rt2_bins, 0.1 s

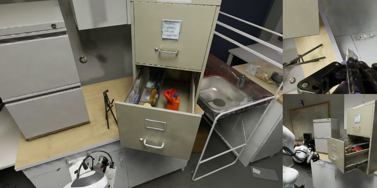R 446 23 130, 68 -47 -56, -46 33 -83, 0. Camera -53 4 929, 75 -23 -63, -30 -95 -1

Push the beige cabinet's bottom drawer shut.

0 130 113 143 127 126 124 255
